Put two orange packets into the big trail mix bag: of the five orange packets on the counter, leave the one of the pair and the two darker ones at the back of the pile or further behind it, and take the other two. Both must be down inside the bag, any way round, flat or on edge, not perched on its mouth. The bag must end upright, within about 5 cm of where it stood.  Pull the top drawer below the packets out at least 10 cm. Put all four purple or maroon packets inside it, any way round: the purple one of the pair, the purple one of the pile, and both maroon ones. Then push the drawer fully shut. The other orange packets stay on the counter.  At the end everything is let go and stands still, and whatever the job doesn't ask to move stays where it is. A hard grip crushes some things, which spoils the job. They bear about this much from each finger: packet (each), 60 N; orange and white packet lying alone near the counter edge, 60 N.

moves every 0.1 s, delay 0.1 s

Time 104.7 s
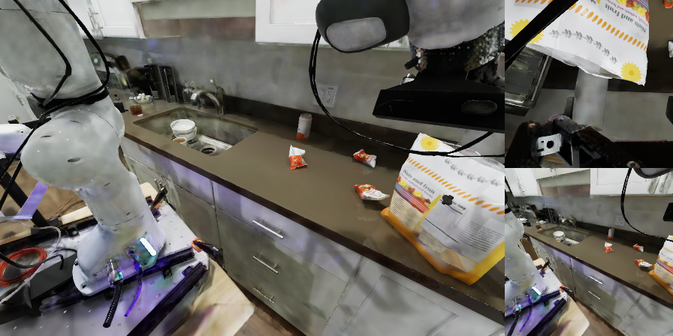C534 R593535340565568534441516579088e440464340

R500499498
hold
hold
hold
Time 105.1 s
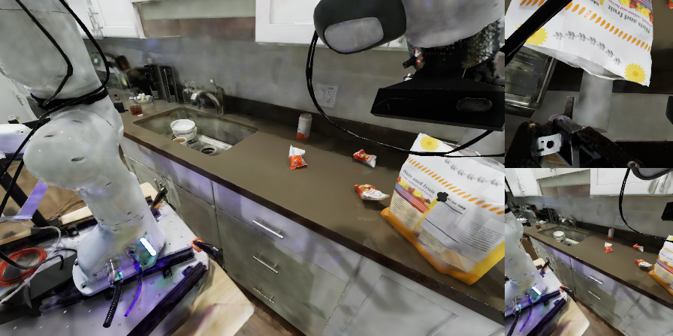C534 R593535340566568532443517580088e440464340

hold
hold
hold
hold
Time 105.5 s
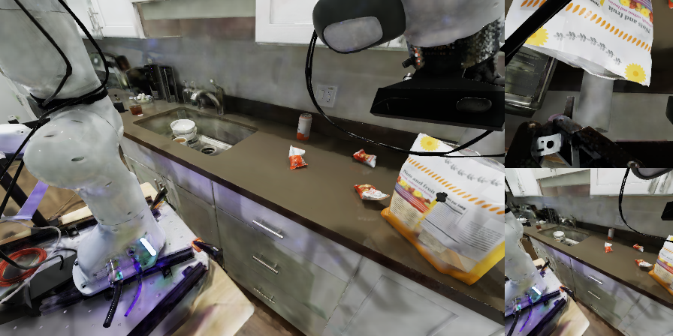C534 R593535339566568532443517580088e440464340

hold
hold
hold
hold
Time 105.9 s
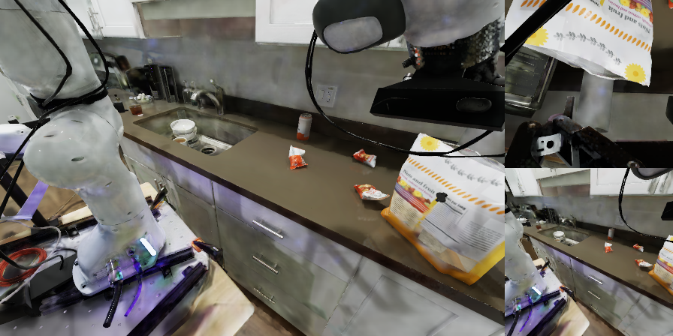C534 R593535339566568532443517580088e440464340

hold
hold
hold
hold
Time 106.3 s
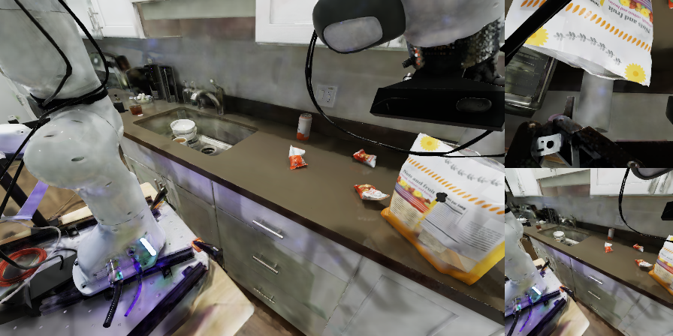C534 R593535339566568532443517580088e440464340

hold
hold
hold
hold
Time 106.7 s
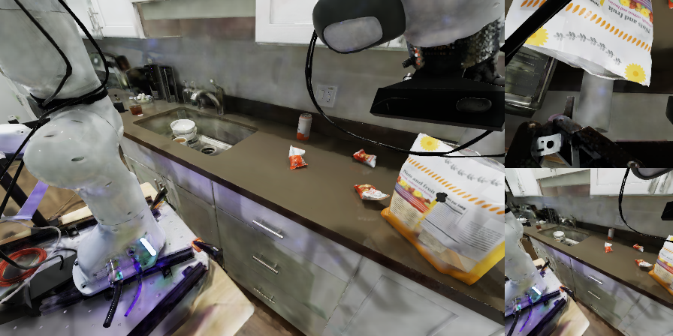C534 R593535339566568532443517580088e440464340

done
